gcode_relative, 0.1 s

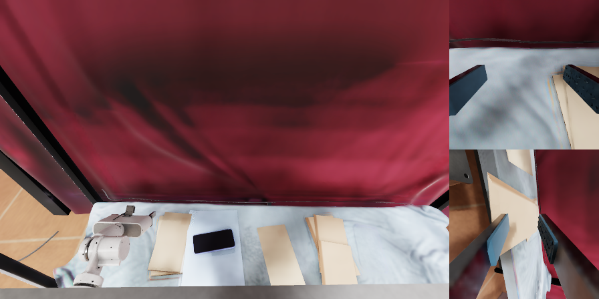R 152 -388 51, 94 17 -30, 32 -13 94, 34. L 495 344 72, 70 -4 -71, -5 -100 0, 94. Base. Camera 57 -2 865, 71 0 -70, -1 -100 -1

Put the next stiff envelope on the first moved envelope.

T1 G91 G1 X-1.0 Y-0.2 Z-2.8 A-0.4 B-0.5 C0.2 S35.1
